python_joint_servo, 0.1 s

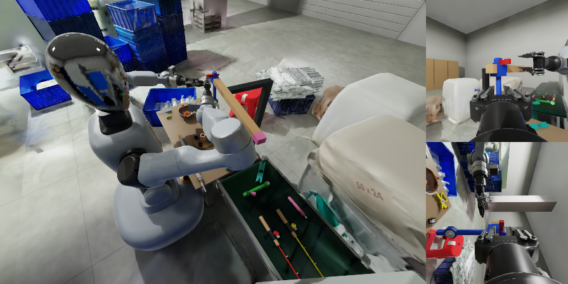R joints -123 -62 87 118 26 -14 28, 477 193 807, 49 87 0, 0 0 100, 39. L joints 135 -4 -86 -97 -92 -17 51, 503 297 729, 59 -80 10, -80 -59 0, 26. Camera 75 -585 1304, 32 57 -76, 87 -49 0
right.servo_j([-2.150, -1.078, 1.514, 2.065, 0.451, -0.248, 0.491])
right.gripper.move(0.039)
left.servo_j([2.350, -0.066, -1.502, -1.690, -1.603, -0.305, 0.888])
left.gripper.move(0.026)

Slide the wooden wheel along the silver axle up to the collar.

right.servo_j([-2.143, -1.061, 1.507, 2.079, 0.444, -0.245, 0.491])
right.gripper.move(0.040)
